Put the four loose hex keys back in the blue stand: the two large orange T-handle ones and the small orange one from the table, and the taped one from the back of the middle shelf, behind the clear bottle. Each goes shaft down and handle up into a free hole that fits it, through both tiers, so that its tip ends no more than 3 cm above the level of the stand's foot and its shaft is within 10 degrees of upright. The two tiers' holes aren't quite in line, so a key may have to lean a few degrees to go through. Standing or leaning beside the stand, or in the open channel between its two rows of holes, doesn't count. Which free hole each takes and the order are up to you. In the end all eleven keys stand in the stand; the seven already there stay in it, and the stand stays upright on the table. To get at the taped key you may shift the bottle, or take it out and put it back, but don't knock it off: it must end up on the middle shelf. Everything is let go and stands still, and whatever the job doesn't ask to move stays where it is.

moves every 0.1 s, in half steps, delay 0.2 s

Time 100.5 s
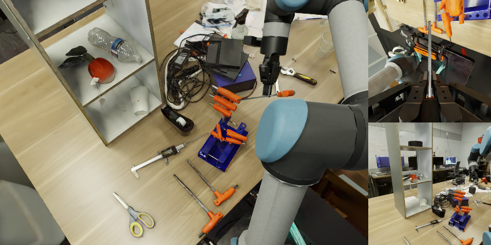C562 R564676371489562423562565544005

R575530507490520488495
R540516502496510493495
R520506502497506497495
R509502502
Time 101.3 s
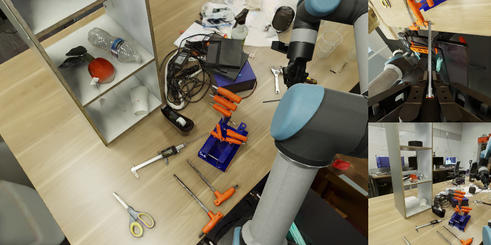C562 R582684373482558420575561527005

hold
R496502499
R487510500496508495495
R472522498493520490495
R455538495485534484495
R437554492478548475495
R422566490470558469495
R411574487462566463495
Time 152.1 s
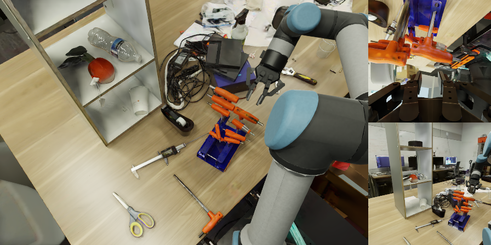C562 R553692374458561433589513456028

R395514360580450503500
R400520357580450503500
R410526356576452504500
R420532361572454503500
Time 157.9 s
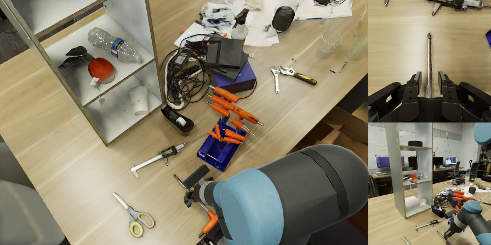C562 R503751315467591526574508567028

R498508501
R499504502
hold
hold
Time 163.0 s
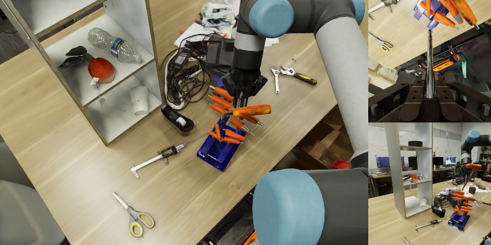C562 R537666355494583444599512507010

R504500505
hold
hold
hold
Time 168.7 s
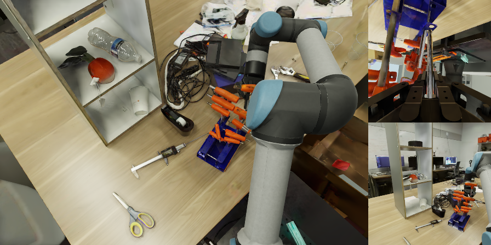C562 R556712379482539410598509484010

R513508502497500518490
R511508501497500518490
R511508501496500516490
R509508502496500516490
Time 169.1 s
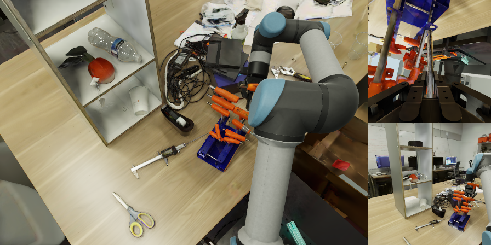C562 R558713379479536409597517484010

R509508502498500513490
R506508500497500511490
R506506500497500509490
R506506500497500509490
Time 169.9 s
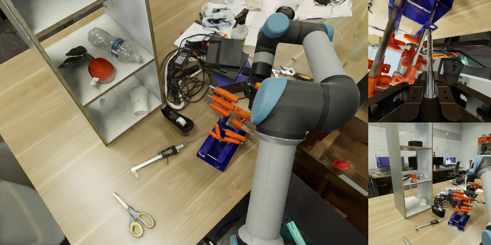C562 R560713379476532408595527485010

R504508501497500511490
R504508501497500511490
R506506500497500511490
R504506501498500507490
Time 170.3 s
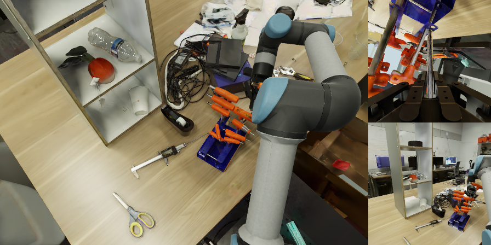C562 R561714380474531408594531484010

R502506501
R500506500
R500506500
R500504500
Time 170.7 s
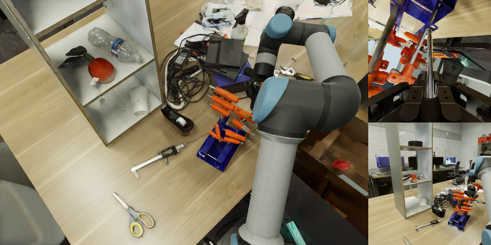C562 R562714380474530408593534484010

R500504500
hold
hold
hold
R498502499
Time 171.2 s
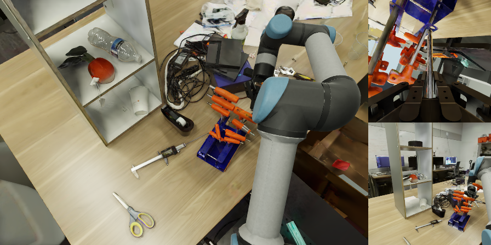C562 R562715380474529408593534484010

R498502499
R498504499
R498506499
R498508499
R495508497
R495508497
R495508497
R495510497
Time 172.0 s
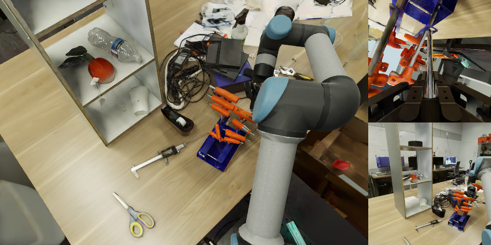C562 R562715380473529408593534484010

R495508497
R495506497
R495504497
R495504497
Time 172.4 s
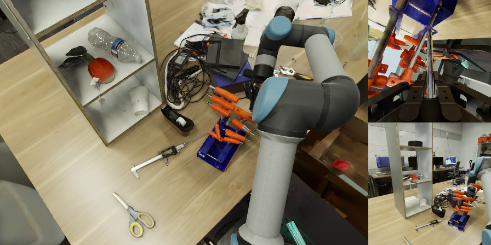C562 R561716380473529408593534484010

R495502497
R500500500
R500500500
hold
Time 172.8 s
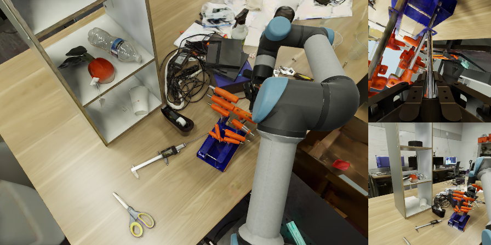C562 R561717380473529408593534484010

hold
R498498501500500494490
R496498499502502487490
R492496500502502480490
R492494500503502476490
R487492500505502474490
R485492498506502471490
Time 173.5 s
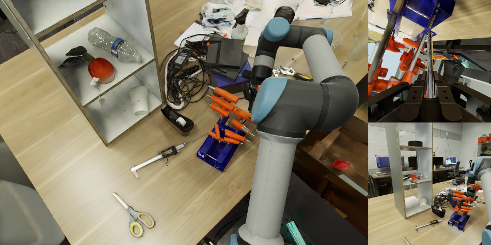C562 R560717379474530408594530483010

R482492497508502470490
R480492498507502469490
R480494498508502470490
R480496498506500471490
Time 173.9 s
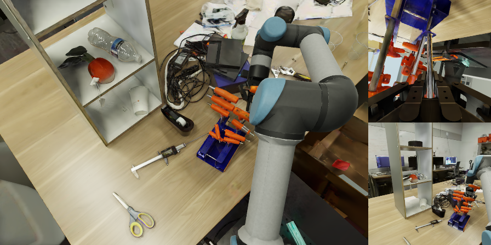C562 R558717379477534409597519483010

R480498498506500473490
R482500497506500473490
R482504497506498473490
R482510497506498473490
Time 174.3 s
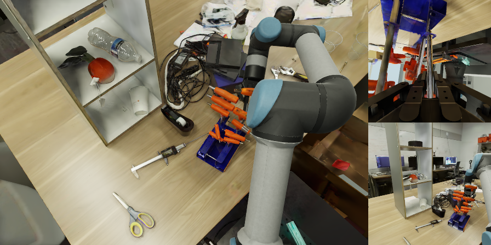C562 R556718379481539410598508483010

R485510498506496477490
R491514498504492484490
R496518499503488491490
R500520500503486495490
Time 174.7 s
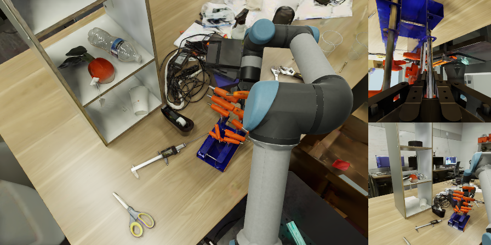C562 R553719378486542410599498484010

R500518500501488498490
R502520499499488498490
R502520499500488500490
R502522501500486500490
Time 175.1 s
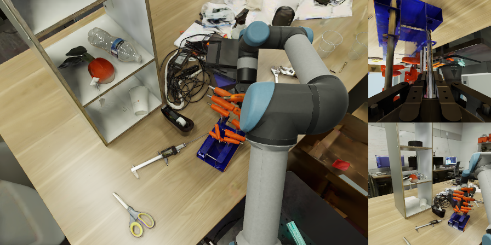C562 R553722378492543410599495488010

R502522501500486500490
R502518501500490500490
R503514503500494500490
R503510503
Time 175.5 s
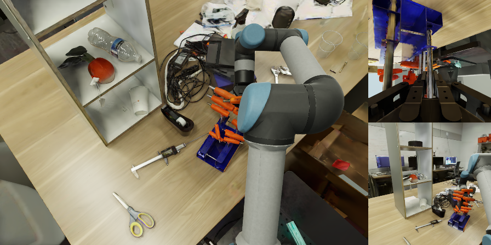C562 R553724378496543410600495493010

R503508503
R503508503
R503508503
R503508503
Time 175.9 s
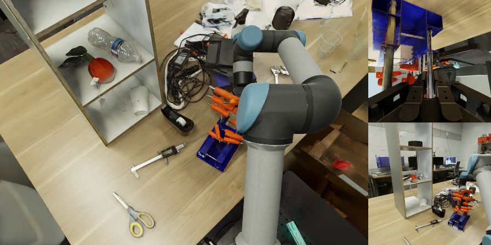C562 R553726378498543410600495495010

R502510501
R502510501
R504510501
R504510501
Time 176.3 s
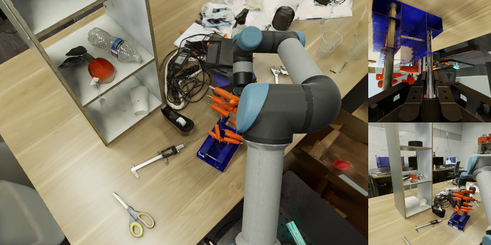C562 R553727378498543410600495495010

R504510501
R504510501
R504508501
R504508501
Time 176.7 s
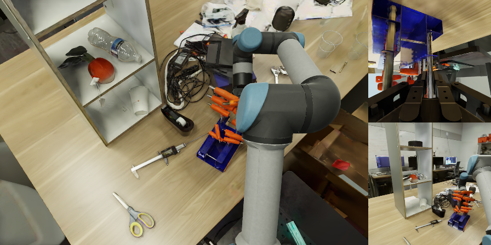C562 R553728378498543410600495495010

R504508501
R504506501
R504506501
R504506501
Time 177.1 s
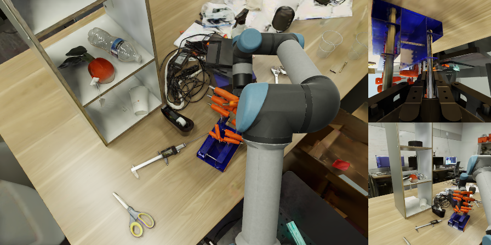C562 R553729378498543410600495495010

R504508501
R504508501
R504508501
R504506501
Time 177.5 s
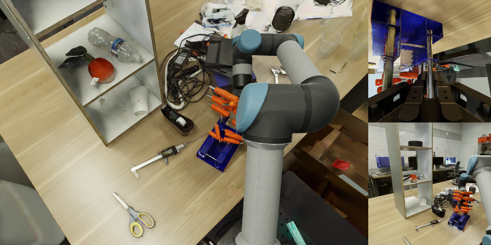C562 R553730378498543410600495495010

R504504501
R504502501
hold
hold
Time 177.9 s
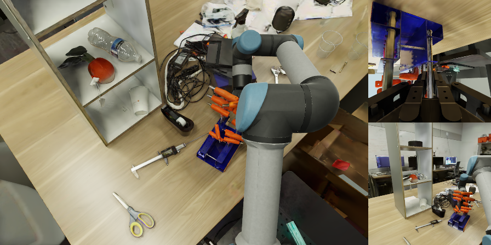C562 R553731378498543410600495495010

hold
R502500501500500500514
R502500499500500500509
R502500499500500500509
R500500500500500500509
R500500500500500500505
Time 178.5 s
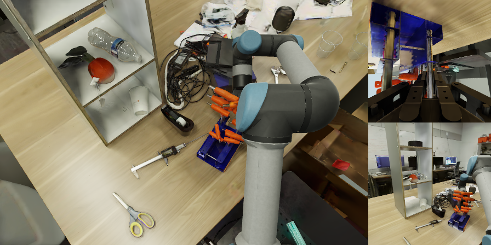C562 R553731378498543410600495496011

hold
hold
hold
hold
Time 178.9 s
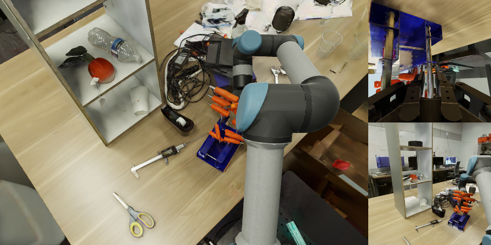C562 R553731378498543410600495496019

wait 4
R500498513
R501496525
R501496531
R501492539
R500490542
R501488546
R500488542
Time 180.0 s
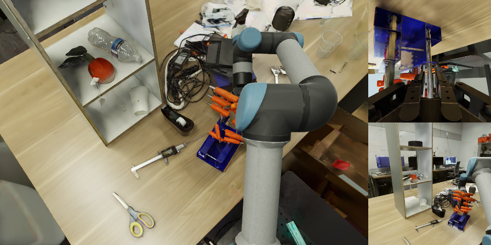C562 R553730381498543410600495496018

R501450544
R500410548
R500386556500500500537
R500374563500500500537
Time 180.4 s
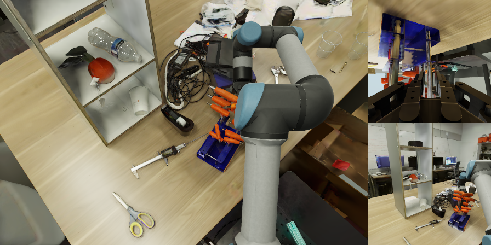C562 R554728386498543410600495496018

R501382560500500500540
R500392556500500500540
R499424540500500500540
R499450525500500500540
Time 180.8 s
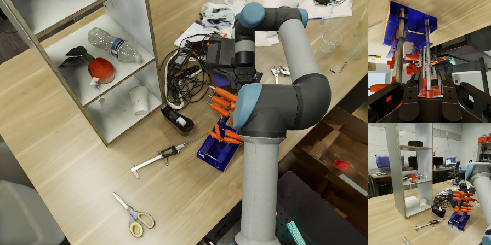C562 R554714394498543410600495496036

R498472513500500500528
R498486507500500500527
R497494503500500500521
R499498502500500500508
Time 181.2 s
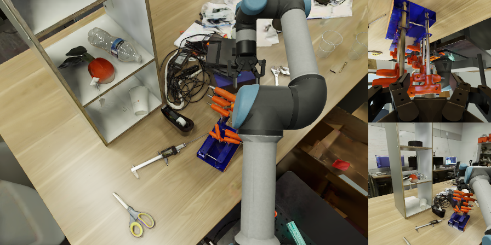C562 R554706398498543410600495496070

hold
hold
hold
hold
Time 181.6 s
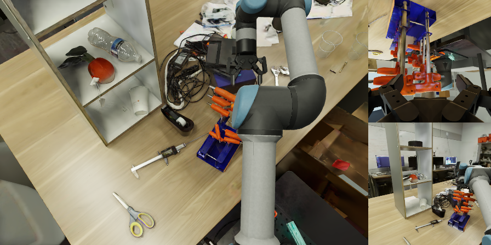C562 R554706398498543410600495495084

hold
hold
hold
hold
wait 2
